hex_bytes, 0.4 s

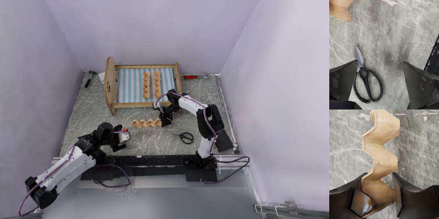R 38 903 433, -66 69 -28, -13 27 96, 42. L -202 904 315, 60 71 36, 30 22 -93, 80. Camera 974, 5 86 51, 100 -6 0

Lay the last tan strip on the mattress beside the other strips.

80B7B48028CE8258BC89EA018FC91587B85AA5111C
